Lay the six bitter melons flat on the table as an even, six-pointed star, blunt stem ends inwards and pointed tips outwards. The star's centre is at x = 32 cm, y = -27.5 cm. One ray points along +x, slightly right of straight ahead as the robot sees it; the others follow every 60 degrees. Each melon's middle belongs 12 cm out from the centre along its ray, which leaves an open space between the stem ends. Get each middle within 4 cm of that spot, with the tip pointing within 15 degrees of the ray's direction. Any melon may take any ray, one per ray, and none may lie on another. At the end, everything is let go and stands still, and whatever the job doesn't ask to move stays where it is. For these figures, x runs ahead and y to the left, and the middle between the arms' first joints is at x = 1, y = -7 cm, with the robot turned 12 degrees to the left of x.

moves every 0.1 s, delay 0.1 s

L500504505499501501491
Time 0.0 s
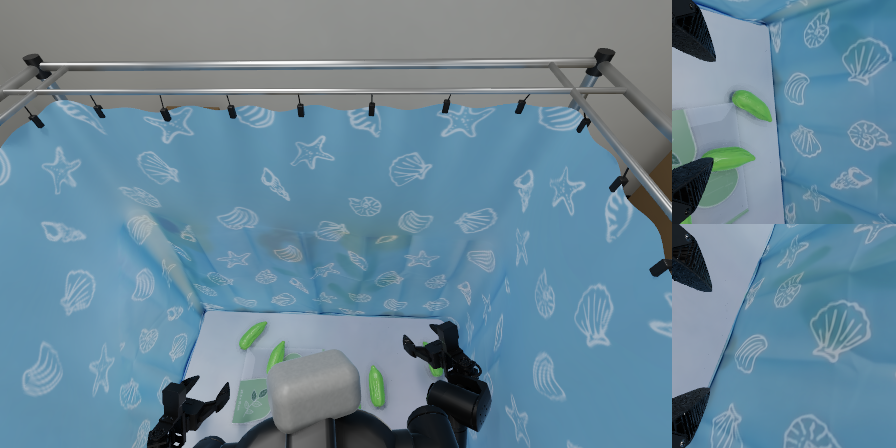C550 R558771359470558576594503534093e555761241 L398770325517557580598500479092e412731195

L501508510498502501491
L502516523496506502492e452508523
L503524533495509503500e438512537
L504533545493513504500
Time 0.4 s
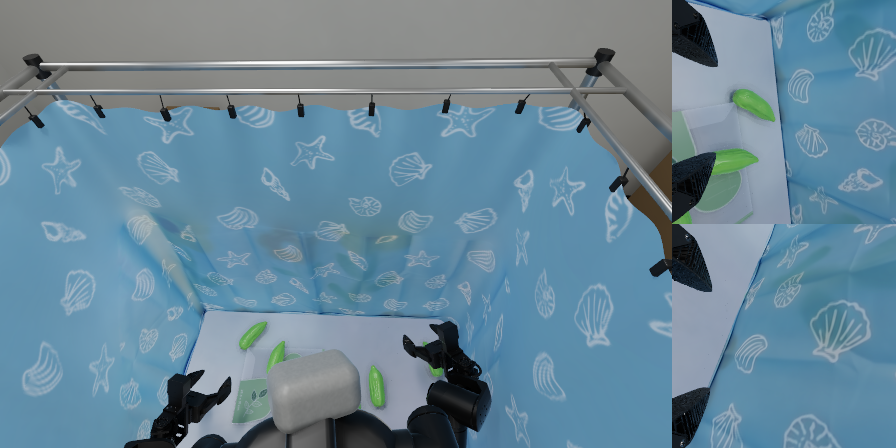C550 R558771359470558576594503534093e555761241 L398775331520561577597501474084e401734202

L506539553492514504500
L505540558492516504500
L506541557492516504500
L504542555493515504500
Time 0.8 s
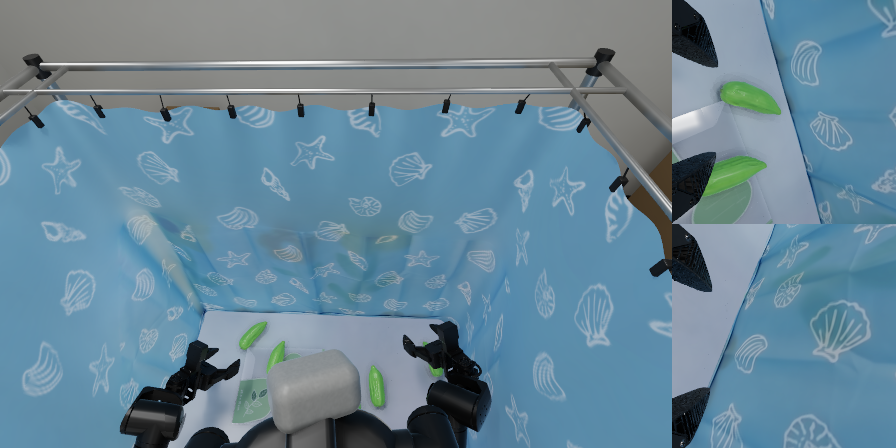C550 R558771359470558576594503534093e555761241 L400790351531570564589502455084e378739228

L505542552494515503500
L505541542495512502500
L506539534496508501500
L506529521497505500500
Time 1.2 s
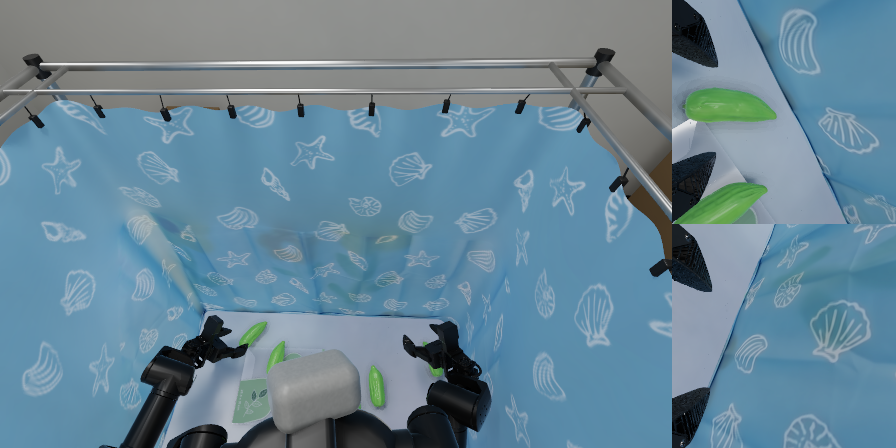C550 R558771359470558576594503534093e555761241 L402806370539575553580501440084e369739254

L505518512
L503508505
L502503501
hold
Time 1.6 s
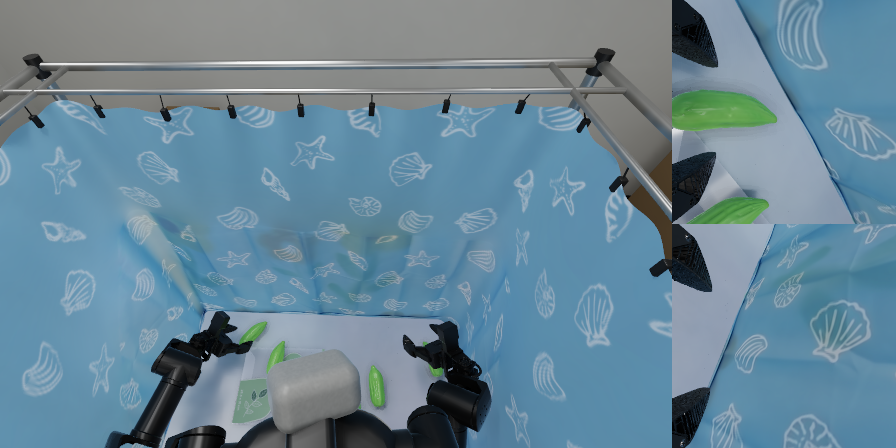C550 R558771359470558576594503534093e555761241 L403813375541577550578500437084e371741262

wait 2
L503508504
L505515507
L509524508499500500492
L510529510499500500492
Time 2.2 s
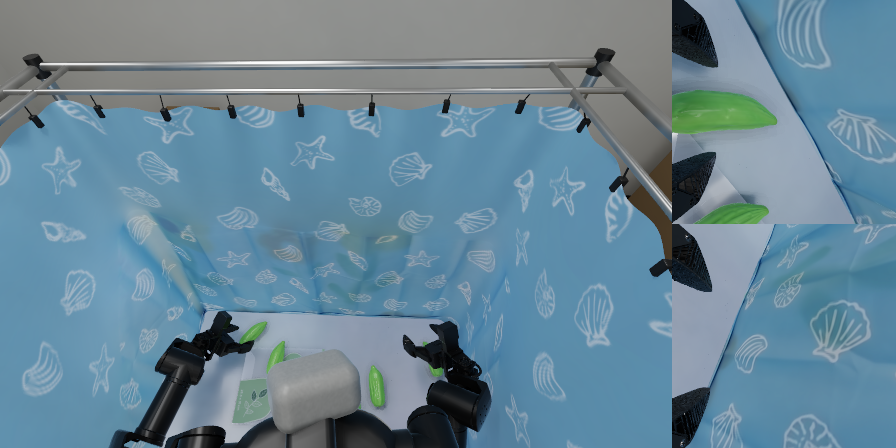C550 R558771359470558576594503534093e555761241 L404817377540577550578500437083e372743264

L509523508500500500487
L506515504500500500491
L502506503500500500460
L501501501500500500460
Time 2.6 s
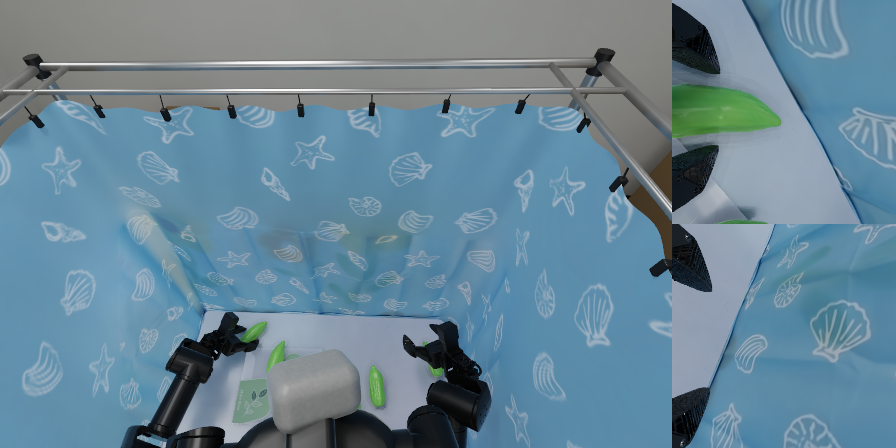C550 R558771359470558576594503534093e555761241 L407824379540577550578500437068e376746267

L501499501500500500461
L501499500500500500479
L500499500500500500479
L501499500500500500479
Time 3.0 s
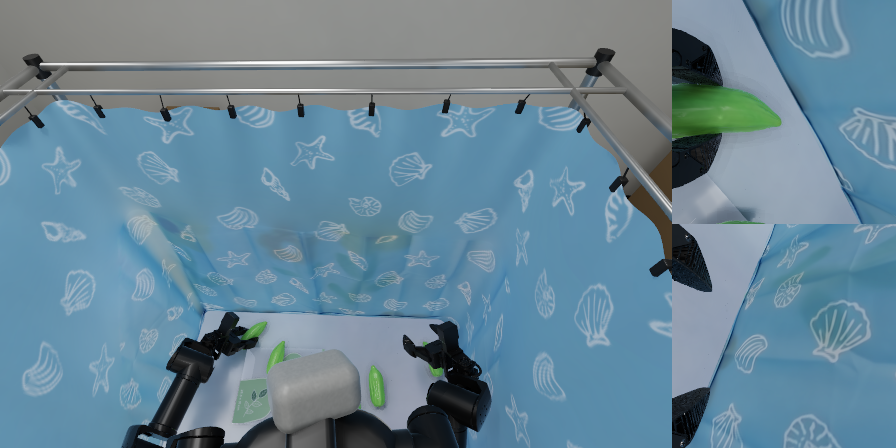C550 R558771359470558576594503534093e555761241 L407825379540577550578500437046e376746267

hold
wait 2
L500490500
L500480500
L500465502501499501490
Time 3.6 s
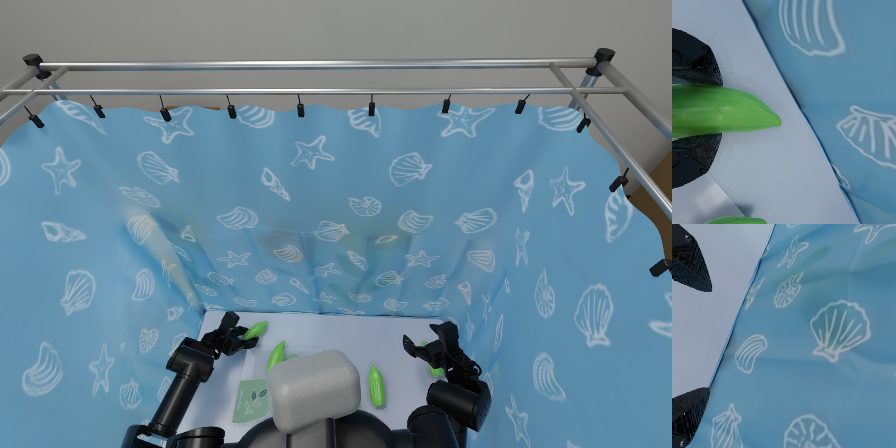C550 R558771359470558576594503534093e555761241 L408822379540577549578500437046e376746267

L501456501
L511458502505492505490
L519465502507485509490
L544477497509479508490
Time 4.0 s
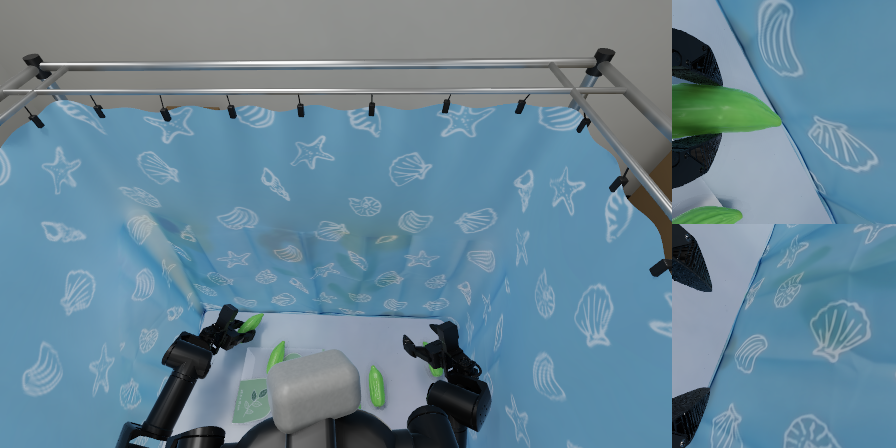C550 R558771359470558576594503534093e555761241 L408808380529578556584507446046e378746265

L553483500512474508490
L566491496511473503490
L569494496510474499490
L570499496506475494490
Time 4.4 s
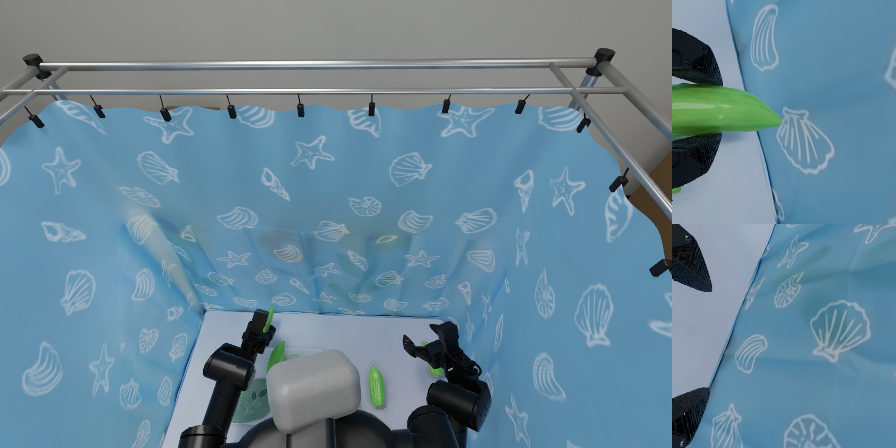C550 R558771359470558576594503534093e555761241 L425801380494569572595525484046e406763262

L569503496504477491490
L565508496500478488490e529499513
L558511496496477486490
L551519498493480486490
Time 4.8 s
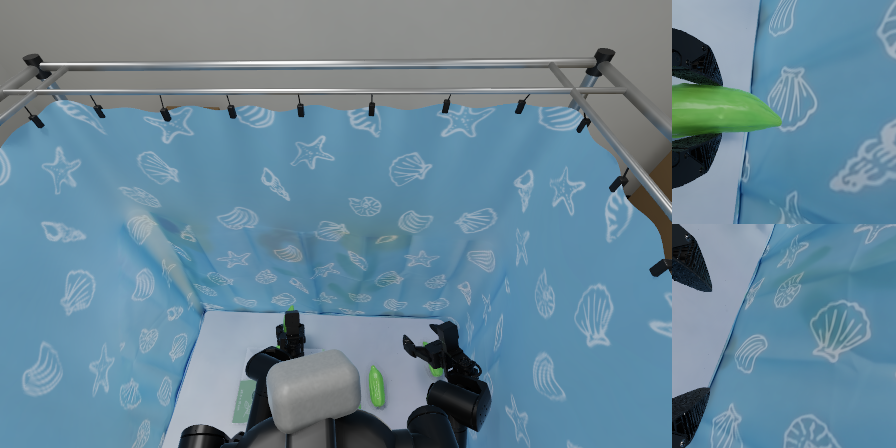C550 R558771359470558576594503534093e555761241 L449802379479567571598513517046e431766262

L545528497492484487490e501496531
L526534499494491493490
L512536500496496497490
L505535499
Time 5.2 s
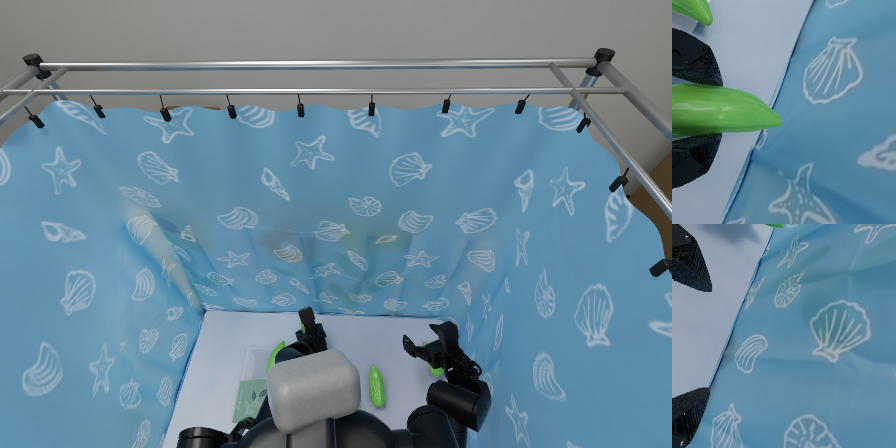C550 R558771359470558576594503534093e555761241 L463812379477576561593500536046e431765271

L503531499e489499506
L501522499e484499508
L497515500
L499506501
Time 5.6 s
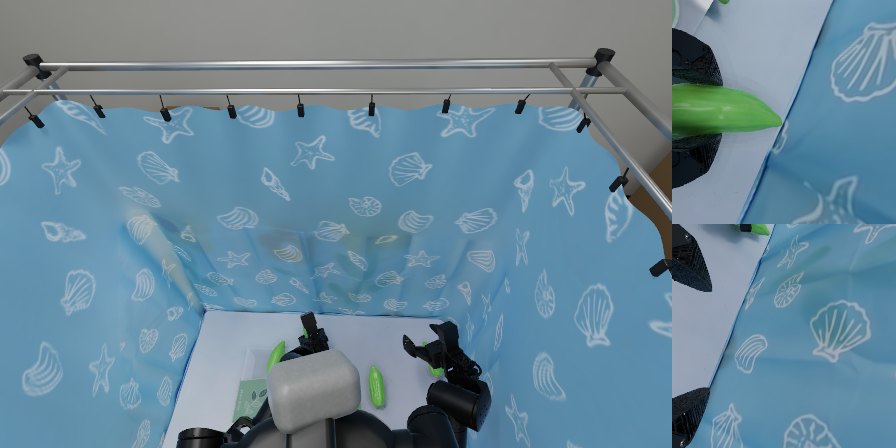C550 R558771359470558576594503534093e555761241 L464823378477577559593499537046e429765272

L499502500
hold
hold
L499500501501500501526
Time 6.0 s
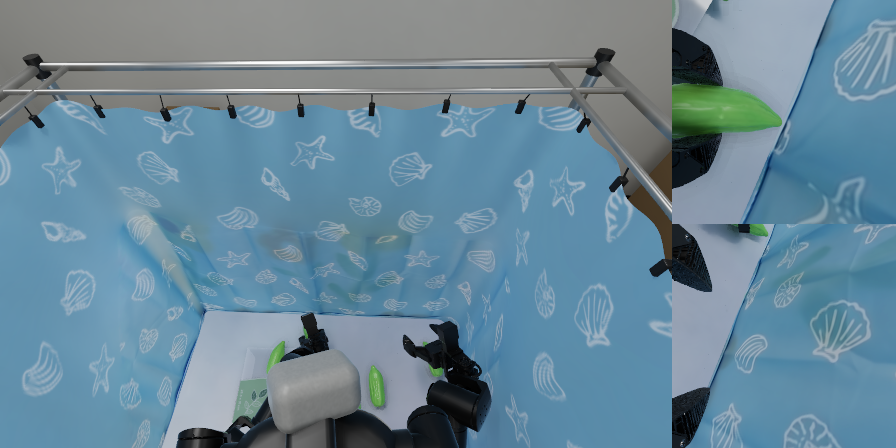C550 R558771359470558576594503534093e555761241 L464824378477577559593500537046e428765273

L499499501501500501526
L502490495500501500523e488499505
L503480491500501500510e485499504
L503464489
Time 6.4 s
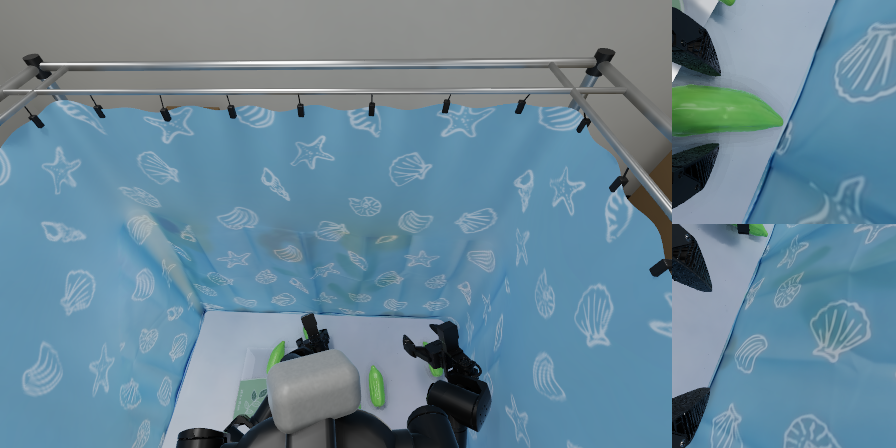C550 R558771359470558576594503534093e555761241 L464822377477577559593500537069e426765273

L506456483
L495458480502502498509
L482463479503503497509
L458471478504505497507
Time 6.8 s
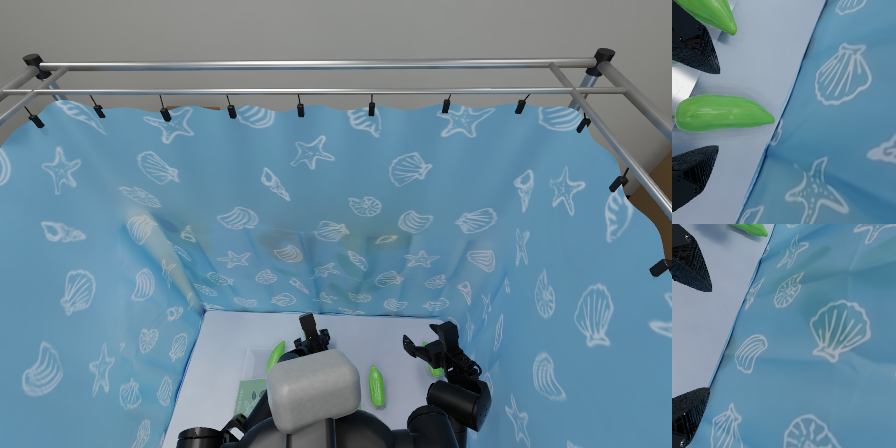C550 R558771359470558576594503534093e555761241 L464806370480577561594498534074e420765269

L448476478505507496500
L435478476505506497500
L434476474506507496500
L431474474507507497500e431457443
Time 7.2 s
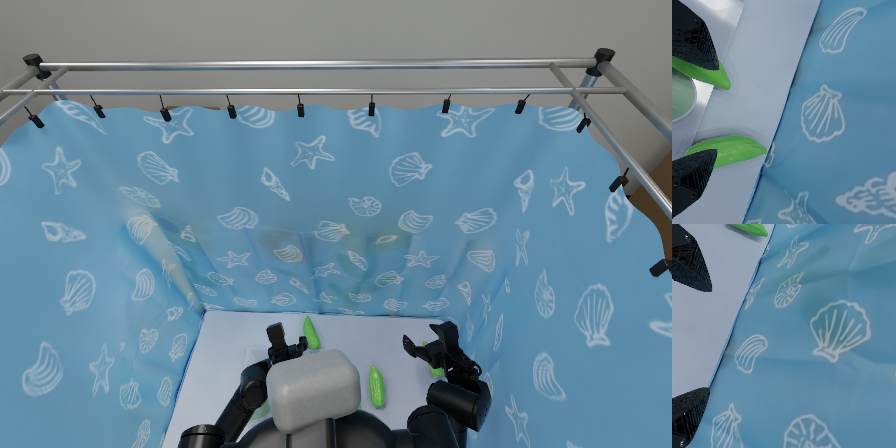C550 R558771359470558576594503534093e555761241 L445796360492574567597489523079e397759255

L430475473506507498500e438443439
L431476472506506497500
L429475473507506498500
L437480475505505499500
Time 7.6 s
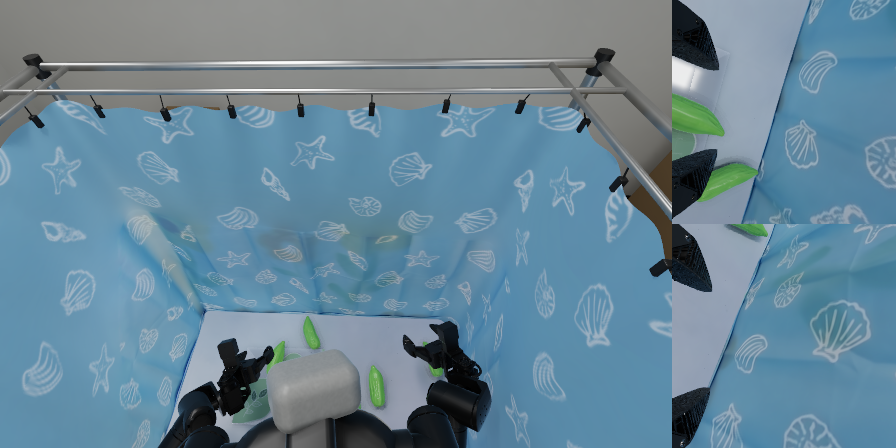C550 R558771359470558576594503534093e555761241 L421785351506566575597479510079e374738232

L444484478504504500500
L460489486503502500500
L471494490
L486497495
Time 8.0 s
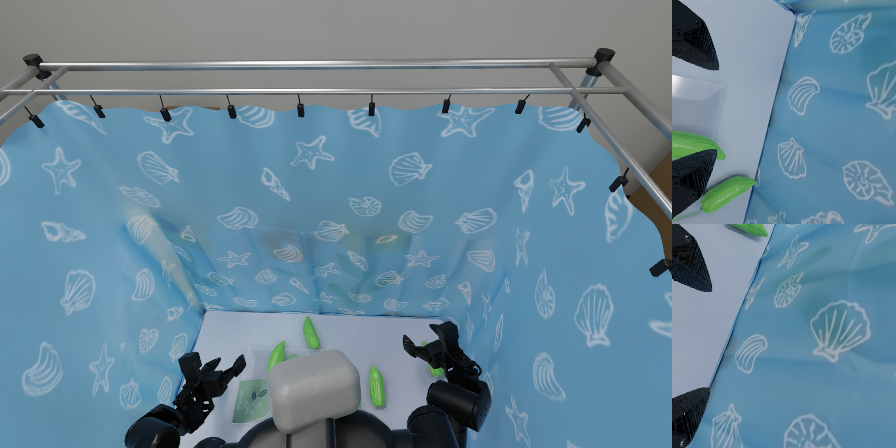C550 R558771359470558576594503534093e555761241 L404779344513562577597477503079e372721215

L493500498
L498501499
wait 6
R503505497500501499491
R506509494500502498491
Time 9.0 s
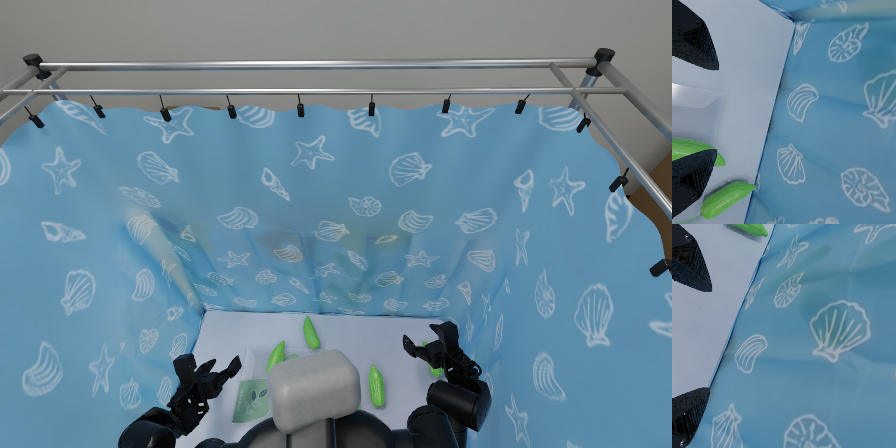C550 R558771359470557576594503534092e555761240 L401779343512562578597477503079e373719213

R513523485498504496492
R519532478498506495500e490485460
R526546468497508493500e491474446
R532554461496509491500
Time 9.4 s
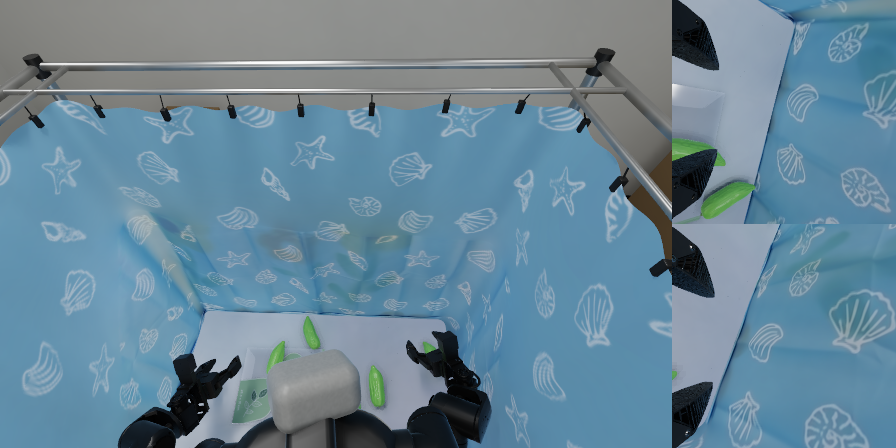C550 R564779354479559578596496529084e551757229 L401779343512562578597477504079e373719213

R530558460496509492500
R528557464496509493500e504468461
R521554475496507495500
R515549486498504496500
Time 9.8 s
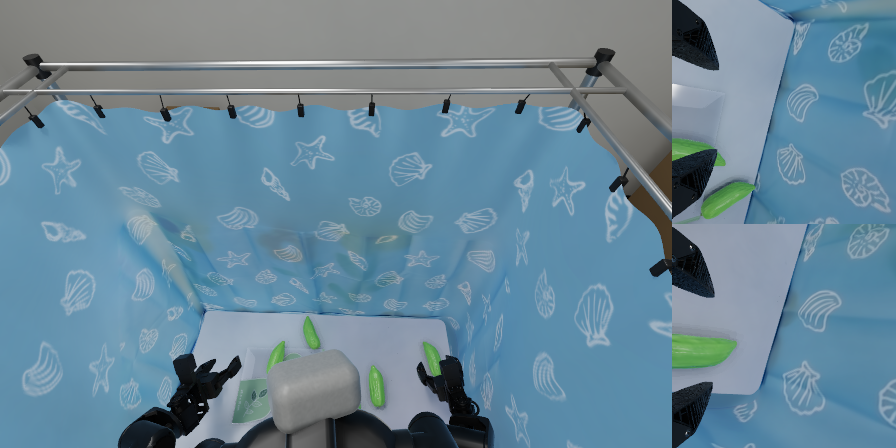C550 R576799342496562578598485516084e551746212 L401779343512562578597477504079e373719213

R508533497499502498500e514497500
R504522500e522496501
R500508502
R499504499
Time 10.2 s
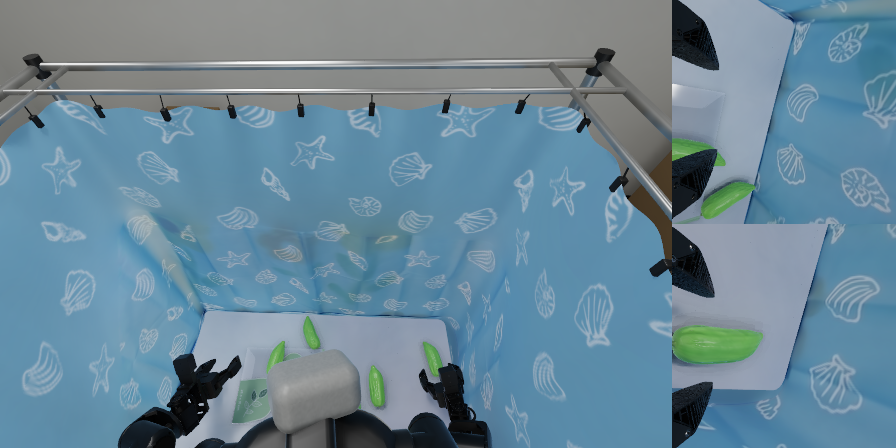C550 R580811341500563578598483514084e555744212 L401779343512562578597477504079e373719213

hold
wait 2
R502509508
R504517517
R505524526501500499492e524512523
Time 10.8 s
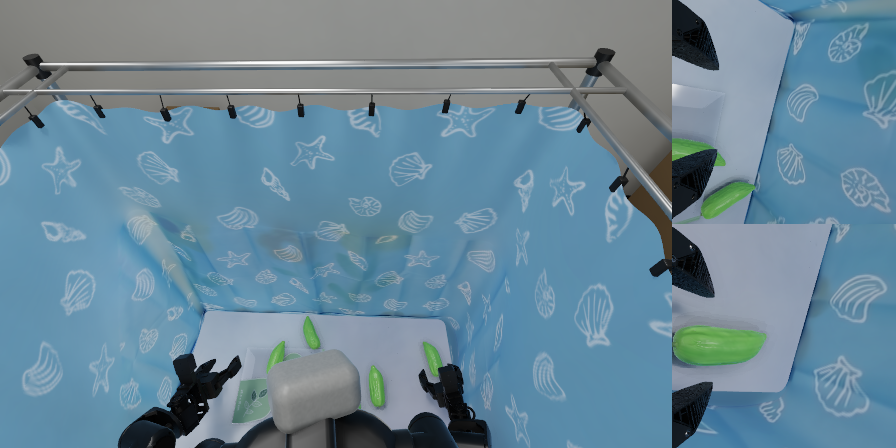C550 R580814342500564577598483514084e557746214 L401779343512562578597477504079e373719213

R505529529501500499492e528512527
R502525520499499500487
R500515513500499500491
R499505507501500500460e514498506
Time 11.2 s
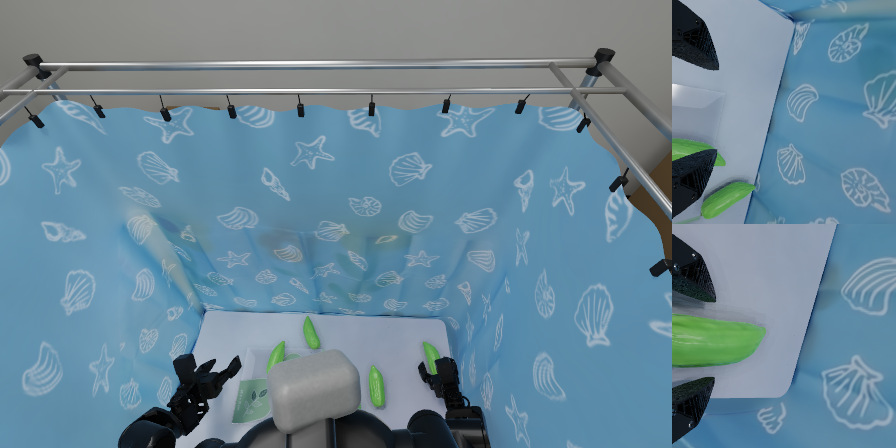C550 R582823351501564577597482514074e564750222 L401779343512562578597477504079e373719213

R500501502500500500460e517494501
R499500499499499500462
R499501499500500500478
R499500500500500500478
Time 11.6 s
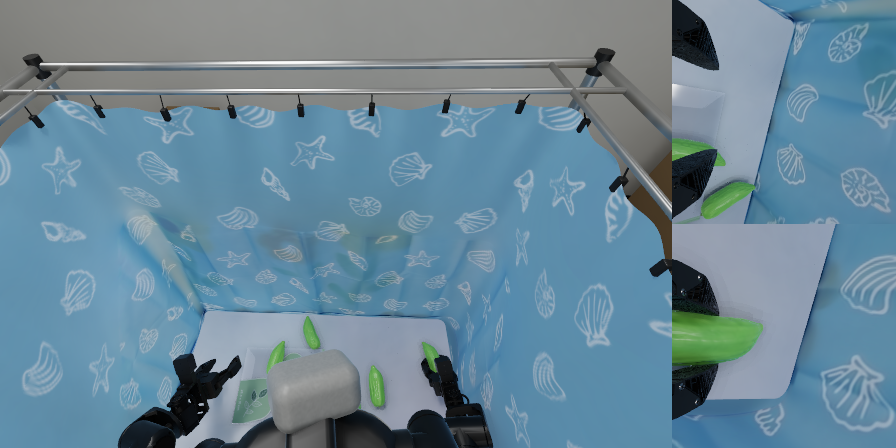C550 R582824352501563577597482514047e568749223 L401779343512562578597477504079e373719213

R499501500500500500478
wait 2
R500490500
R500480500
R499464502
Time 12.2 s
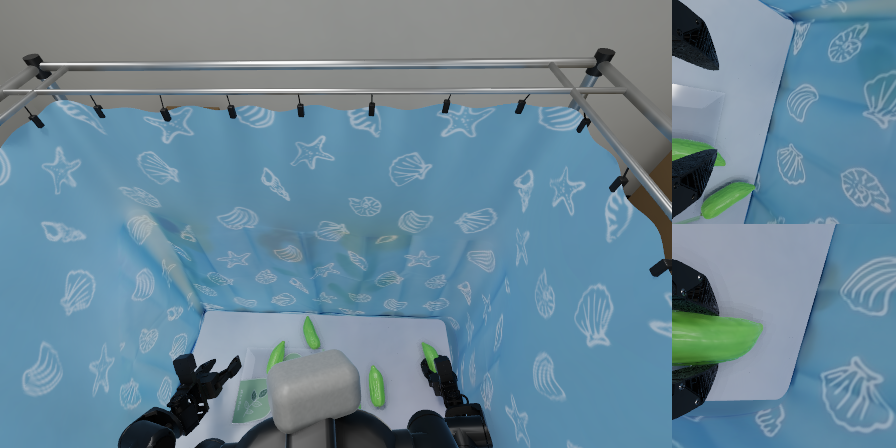C550 R582822351501564577597482514047e568748222 L401779343512562578597477504079e373719213

R498455502501501500490e511489492
R486459506501505500490e504496497
R476469508500508499490
R452482513500511501490
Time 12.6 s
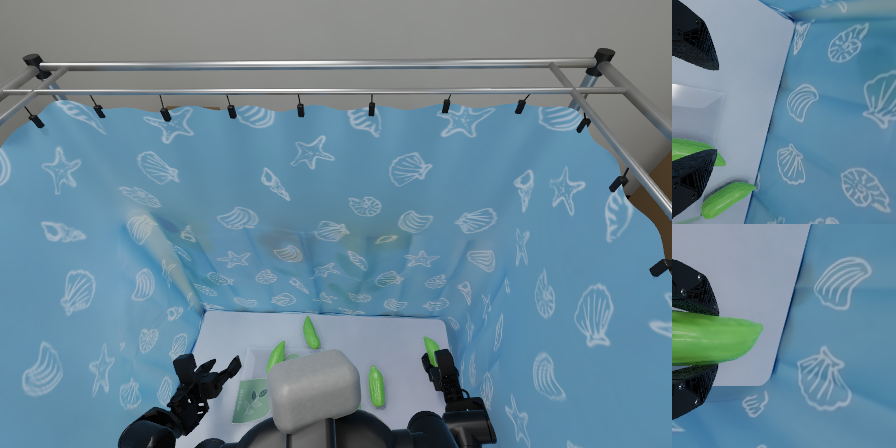C550 R579809352506565576598482508047e568747221 L401779343512562578597477504079e373719213

R441489518502514501490
R439501518503513502490
R447511516503511502490e469517519
R465524509501507501490e490509514
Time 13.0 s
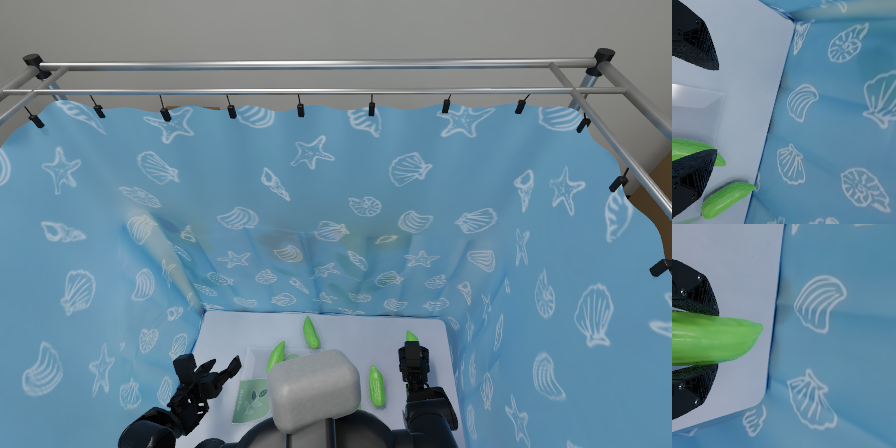C550 R560807357521564574598481488047e554755226 L401779343512562578597477504079e373719213

R479530506500503501490
R493532502
R497530501e512501506
R500522500e519499506
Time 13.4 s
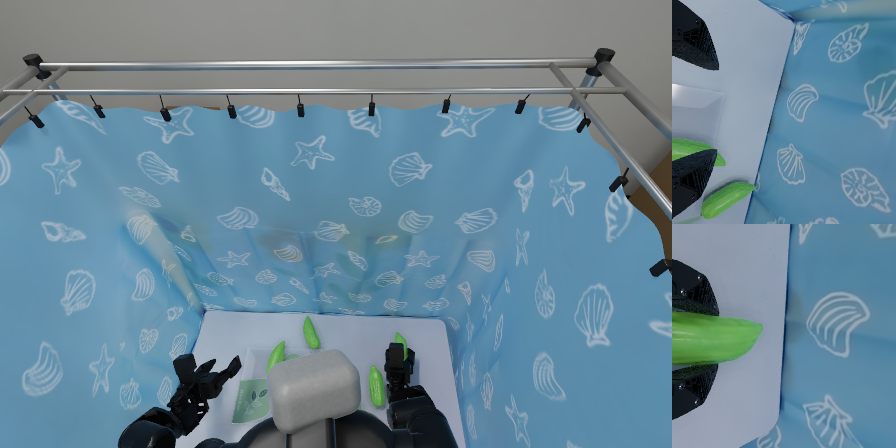C550 R552819358524563573597483483047e551758230 L401779343512562578597477504079e373719213

R501513501
R500504502
Re505500502
Re505500502
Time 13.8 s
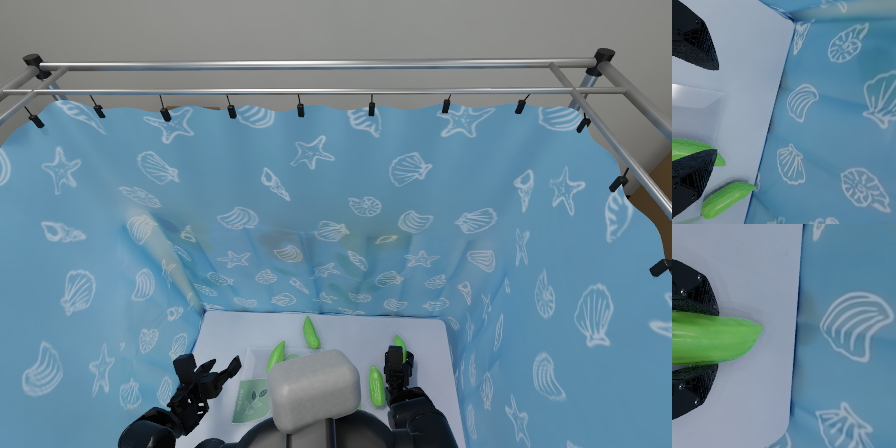C550 R553824358524564573597482483047e556758231 L401779343512562578597477504079e373719213

hold
hold
hold
R500499501501500500525
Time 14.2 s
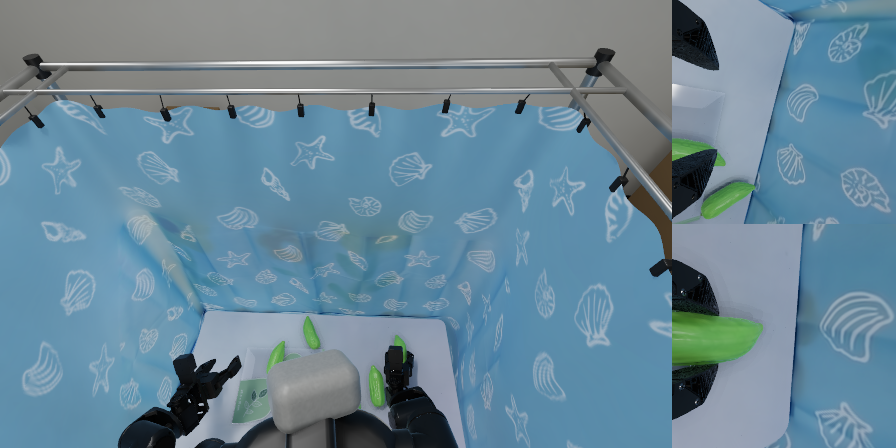C550 R553824358524564573597482484047e557757232 L401779343512562578597477504079e373719213

R500498501500500500525
R497490494500500500522e515495498
R495479489501500500509e519491493
R489467479500499500500
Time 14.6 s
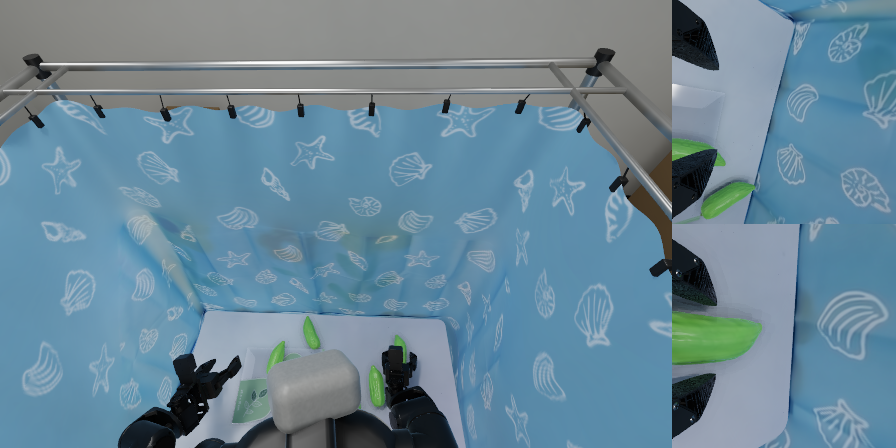C550 R552821357525563574597482483070e559756231 L401779343512562578597477504079e373719213

R485460470499499501500
R482463467497497506513
R481473465493496511513e511481477
R483485464490494517510e513481481
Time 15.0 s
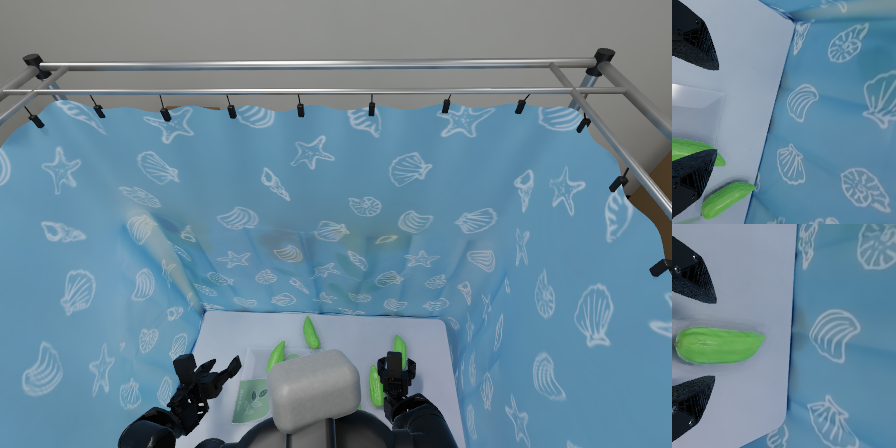C550 R545808346518568571598488487076e562751222 L401779343512562578597477504079e373719213

R483493464489492520500
R486499463487492521500
R484501464487492522500
R489507476491495517500e520488498
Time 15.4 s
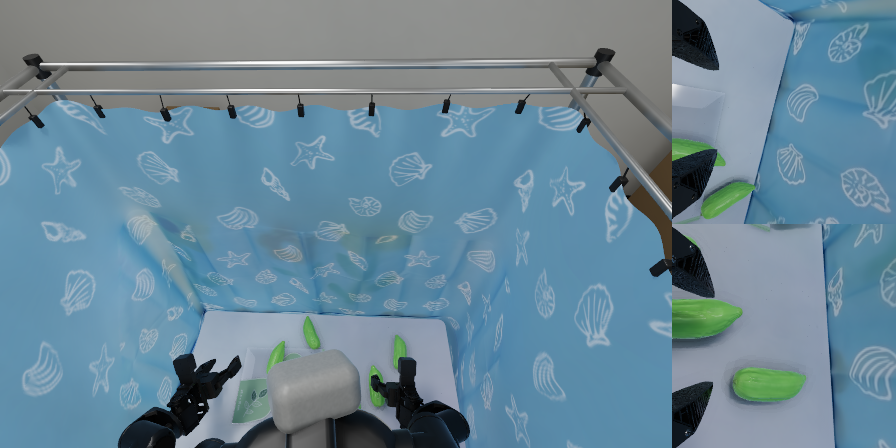C550 R534806330485580558598518499083e566745217 L401779343512562578597477504079e373719213

R490516483493496512500e523490502
R492518489495497507500
R495513496497499503500
R497506500
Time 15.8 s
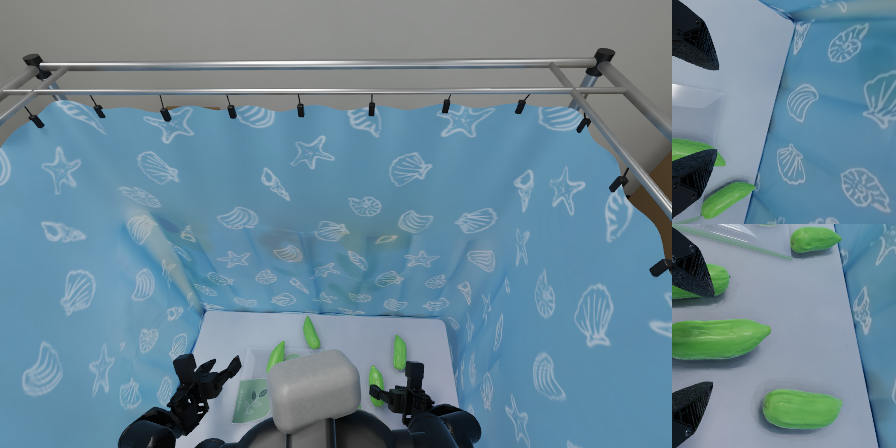C550 R530810324470581550594534502083e571742217 L401779343512562578597477504079e373719213

R499501501
hold
hold
hold
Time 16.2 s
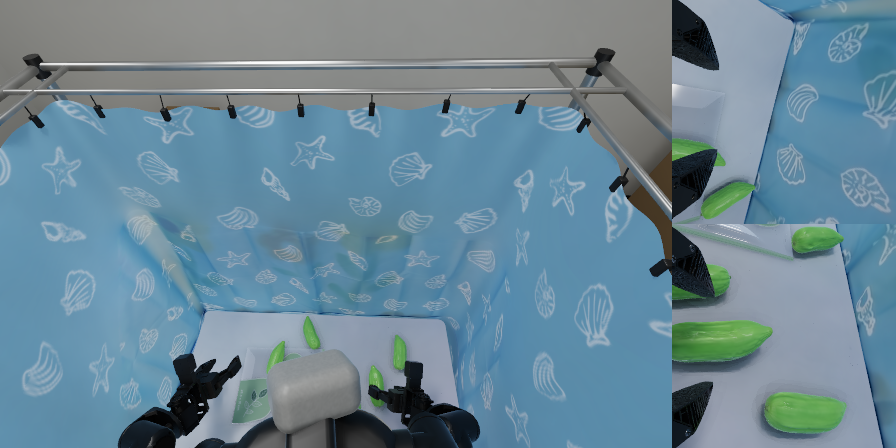C550 R530811324469581550594534502083e571743218 L401779343512562578597477504079e373719213

R498509501
R495518502
R488526504500499501492
R486530506500498501492
R488524505500499501487
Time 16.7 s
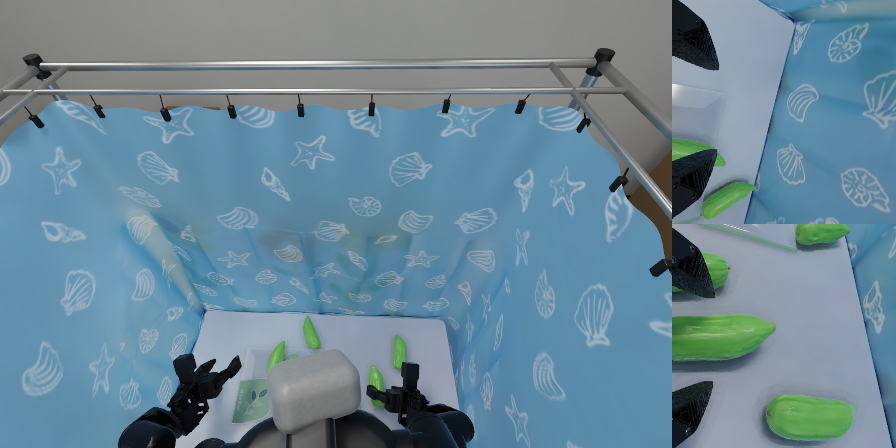C550 R528819326470581550594534502080e571744219 L401779343512562578597477504079e373719213

R491516504500499500491
R495506502500500500460
R497500501500500501460
R499499501500500501462e506499502
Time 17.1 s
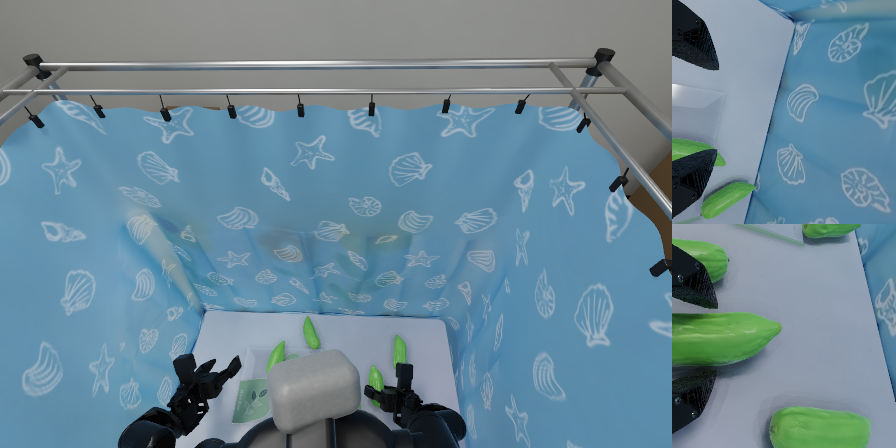C550 R525825327469581549594534503057e570747222 L401779343512562578597477504079e373719213

R500499501500500500475e506498503
R500500500500500500475
R498499500500500500475
hold
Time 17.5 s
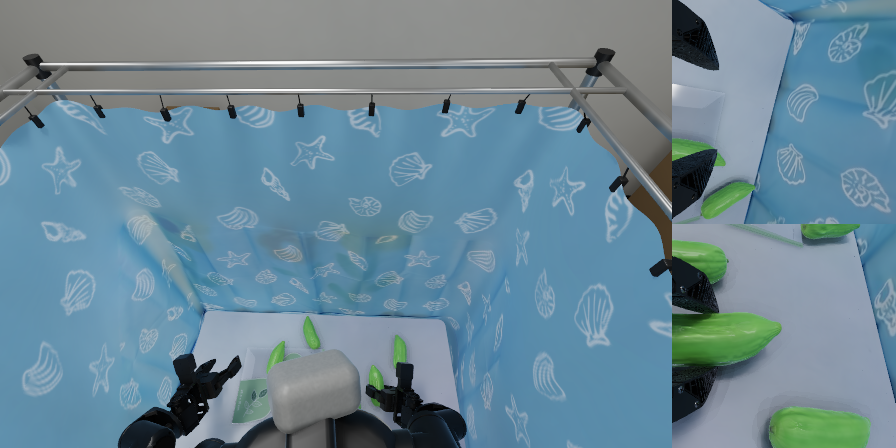C550 R525824327469581549594534503051e572746222 L401779343512562578597477504079e373719213

hold
hold
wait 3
R500491500
R500481500
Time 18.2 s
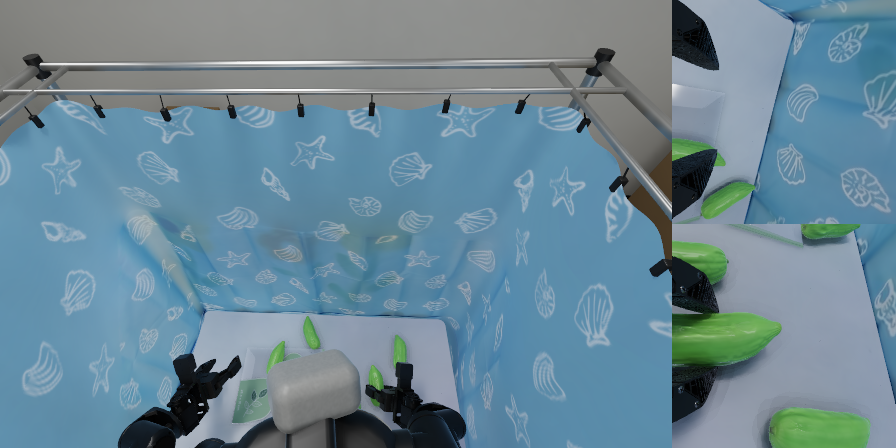C550 R525824327469581549594534503051e571746222 L401779343512562578597477504079e373719213

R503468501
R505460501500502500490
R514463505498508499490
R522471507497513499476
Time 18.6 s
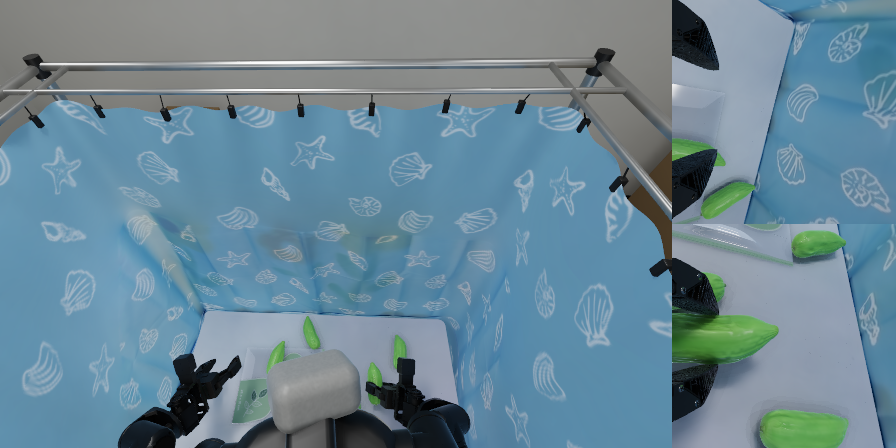C550 R525811327470582548594534500043e570747222 L401779343512562578597477504079e373719213

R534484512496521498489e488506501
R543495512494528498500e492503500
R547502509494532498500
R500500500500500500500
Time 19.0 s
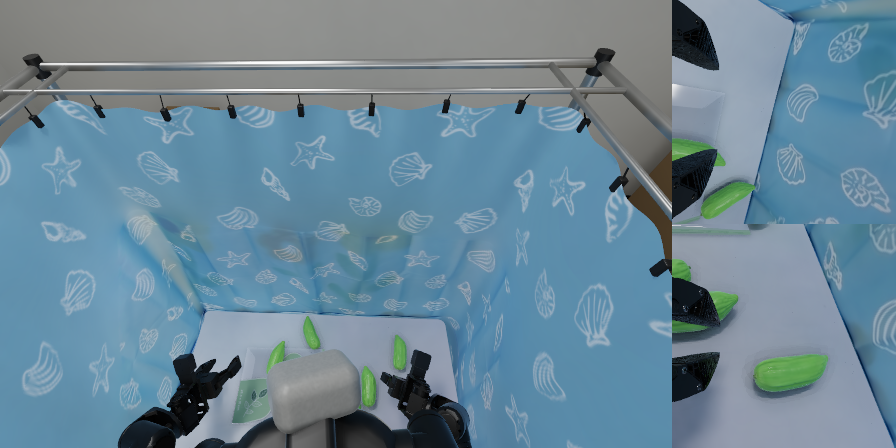C550 R537805330485586549591531473026e565750222 L401779343512562578597477504079e373719213

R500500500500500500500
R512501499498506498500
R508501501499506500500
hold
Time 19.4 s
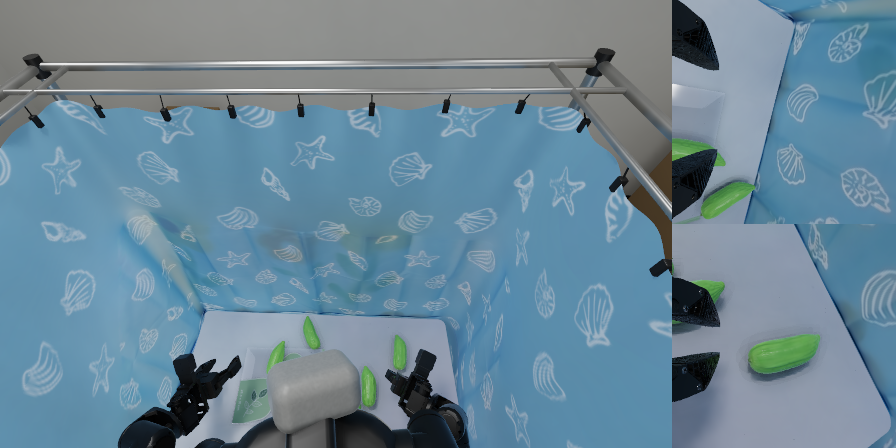C550 R542805331492587549588530463026e562750222 L401779343512562578597477504079e373719213

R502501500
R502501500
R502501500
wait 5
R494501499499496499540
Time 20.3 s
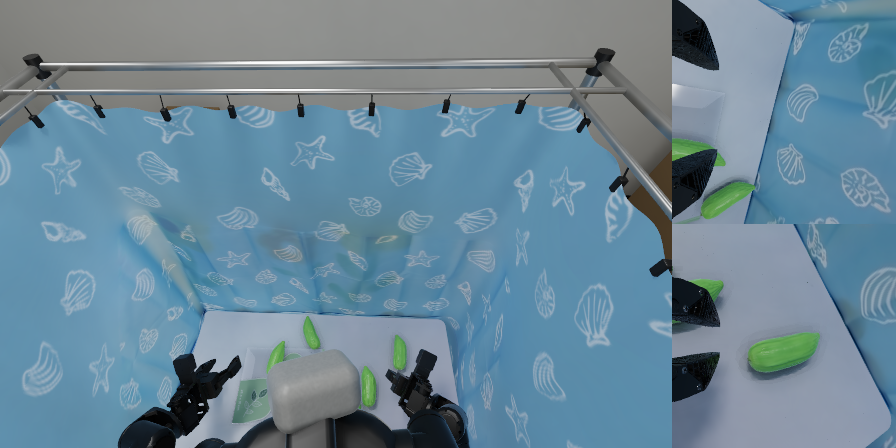C550 R542805331492587549587530462026e562751222 L401779343512562578597477504079e373719213

R487501499498493498540
R470503498495485496540e527505525
R457504497494478494531e532509540
R455511499495477494519
